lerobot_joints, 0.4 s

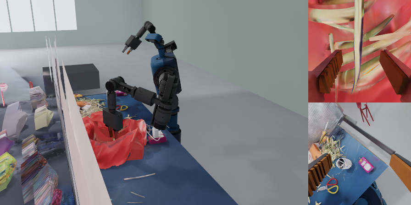R joints 75 5 -116 -76 -110 -113, 360 -497 358, 63 1 -77, -42 -83 -36, 68. L joints -26 4 -111 -97 103 113, 346 531 82, 0 -1 -100, -66 75 0, 43. Base. Head 30 58. Camera 124 2013 822, 0 -94 -34, -100 0 0
{"right_j1.pos": 74.8, "right_j2.pos": 5.4, "right_j3.pos": -116.0, "right_j4.pos": -76.3, "right_j5.pos": -110.1, "right_j6.pos": -112.6, "right_grip.pos": 100, "left_j1.pos": -25.6, "left_j2.pos": 4.0, "left_j3.pos": -111.1, "left_j4.pos": -96.5, "left_j5.pos": 102.7, "left_j6.pos": 113.1, "left_grip.pos": 63, "forward.pos": 0.0, "left.pos": 0.0, "turn_left.pos": 0.0, "pan.pos": 30.0, "tilt.pos": 57.8}

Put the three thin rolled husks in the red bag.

{"right_j1.pos": 74.8, "right_j2.pos": 5.4, "right_j3.pos": -116.0, "right_j4.pos": -76.3, "right_j5.pos": -110.1, "right_j6.pos": -112.6, "right_grip.pos": 100, "left_j1.pos": -40.5, "left_j2.pos": 12.4, "left_j3.pos": -109.4, "left_j4.pos": -106.8, "left_j5.pos": 114.0, "left_j6.pos": 100.2, "left_grip.pos": 62, "forward.pos": 0.0, "left.pos": 0.0, "turn_left.pos": 0.0, "pan.pos": 29.9, "tilt.pos": 57.9}
